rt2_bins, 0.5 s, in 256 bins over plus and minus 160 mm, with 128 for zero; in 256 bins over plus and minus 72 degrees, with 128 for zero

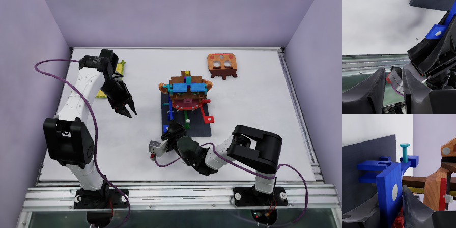R 278 35 80, 81 54 -23, 29 -1 96, 15. L 279 186 181, 1 -34 -94, 41 -86 32, 19. Camera -164 54 954, 49 -2 -87, -2 -100 1

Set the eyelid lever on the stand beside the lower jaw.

0 129 128 123 129 128 128 255 128 128 128 128 128 128 197
